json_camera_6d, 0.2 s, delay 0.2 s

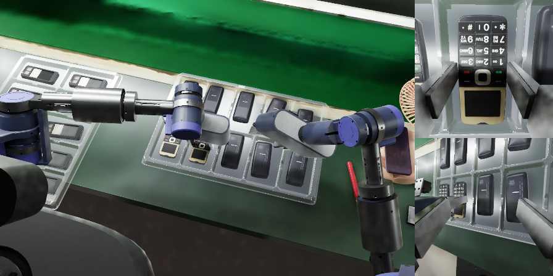R 139 -2 1078, -37 3 93, 84 44 32, 65. L -14 15 1210, 8 35 93, 96 21 -16, 48. Camera 1040, 0 -56 -83
{"right": {"position": [0.139, -0.002, 1.078], "rotation": [0.400, -0.897, 0.191, 0.838, 0.442, 0.320], "gripper": 0.065}, "left": {"position": [-0.014, 0.015, 1.210], "rotation": [0.254, -0.913, 0.319, 0.964, 0.213, -0.159], "gripper": 0.048}}

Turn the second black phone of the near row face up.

{"right": {"position": [0.139, -0.002, 1.078], "rotation": [0.400, -0.897, 0.191, 0.838, 0.442, 0.320], "gripper": 0.064}, "left": {"position": [-0.015, 0.017, 1.216], "rotation": [0.252, -0.914, 0.317, 0.965, 0.210, -0.159], "gripper": 0.061}}
